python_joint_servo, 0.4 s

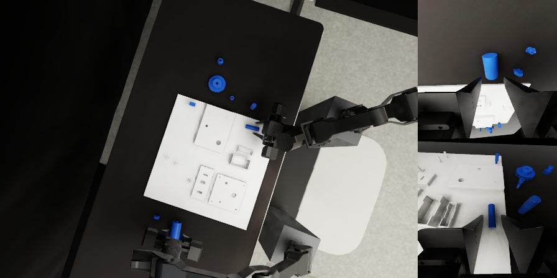R joints 39 83 24 13 23 22, 290 -99 32, 73 10 -67, 14 -99 1, 33. L joints 17 125 105 -69 13 -78, 419 338 70, 9 -21 -97, 99 10 7, 41. Camera 414 40 1196, 2 -4 -100, -93 -38 0
right.servo_j([0.688, 1.456, 0.413, 0.227, 0.402, 0.380])
right.gripper.move(0.033)
left.servo_j([0.301, 2.179, 1.830, -1.200, 0.226, -1.367])
left.gripper.move(0.041)

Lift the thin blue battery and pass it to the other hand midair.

right.servo_j([0.690, 1.495, 0.396, 0.281, 0.406, 0.387])
right.gripper.move(0.030)
left.gripper.move(0.042)
